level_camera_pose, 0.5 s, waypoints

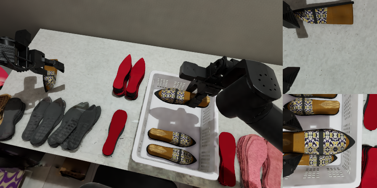R 203 601 277, -19 98 8, 19 -4 98, 53. L -435 651 442, 10 97 23, 99 -12 10, 84. Camera 801, 0 90 44, 100 0 0
R551650319481598508519496598053 L391663361510597523599488510084

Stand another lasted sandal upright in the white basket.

R552651320482598504523501597013 L371670372468591528592523531083
